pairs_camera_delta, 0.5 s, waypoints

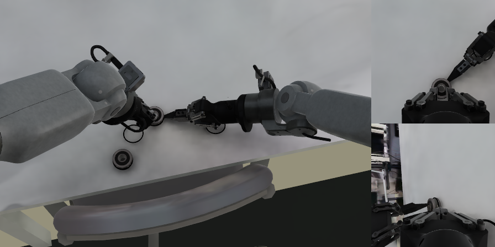R -41 -15 1164, -90 6 42, 42 36 83, 1. L -72 -20 1144, 28 9 96, 68 68 -26, 19. Camera 1093, 0 -36 -93

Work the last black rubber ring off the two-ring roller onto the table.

R: position x=+4 y=-2 z=-15 rotation rx=-0.2 ry=-0.2 rz=-0.2 grip=-1 | L: position x=+2 y=+5 z=+1 rotation rx=-0.4 ry=+0.2 rz=+0.1 grip=-10
